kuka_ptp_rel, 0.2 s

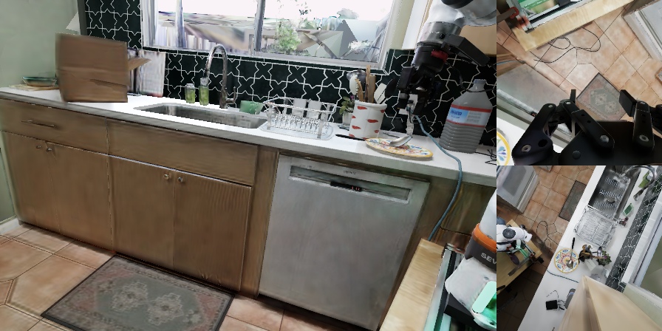R joints -12 -45 -21 -142 -2 97 -2, 158 271 212, -24 3 -97, -88 42 23, 69. Camera -715 113 286, 73 59 -35, 66 -75 10

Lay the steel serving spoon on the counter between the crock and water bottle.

PTP_REL {A1 -1.55, A2 4.43, A3 -3.25, A4 2.47, A5 -0.65, A6 4.46, A7 0.11}
GRIP(58.5)
